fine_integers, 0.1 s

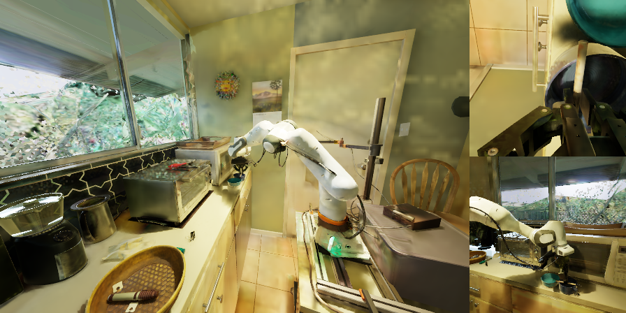R 603 -401 296, 3 -19 -98, 99 16 0, 15. Camera 197 759 733, 36 -91 -22, -93 -36 -3
60308,-40100,29591,19409,22709,-1954,1458

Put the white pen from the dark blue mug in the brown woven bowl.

60693,-40728,29001,19294,22612,-2057,11
